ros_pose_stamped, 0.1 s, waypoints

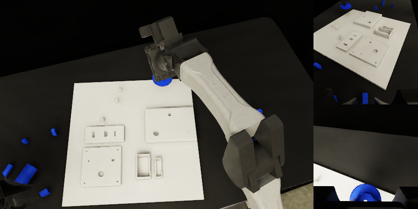R 563 -147 78, 57 6 -82, 10 -99 -1, 30. L 330 275 68, 24 -83 -50, -96 -28 0, 32. Camera 146 -5 777, 42 -12 -90, -29 -96 0
right_pose: {position: {x: 0.5627, y: -0.1474, z: 0.0783}, orientation: {x: -0.953, y: -0.047, z: -0.299, w: 0.018}}
right_gripper: {position: 0.0301}
left_pose: {position: {x: 0.3299, y: 0.2753, z: 0.0683}, orientation: {x: 0.692, y: -0.522, z: 0.399, w: 0.300}}
left_gripper: {position: 0.0325}

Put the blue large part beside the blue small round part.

right_pose: {position: {x: 0.5305, y: -0.2123, z: 0.0950}, orientation: {x: -0.958, y: 0.003, z: -0.286, w: 0.002}}
right_gripper: {position: 0.0161}
left_pose: {position: {x: 0.3301, y: 0.2751, z: 0.0677}, orientation: {x: 0.694, y: -0.521, z: 0.396, w: 0.301}}
left_gripper: {position: 0.0319}
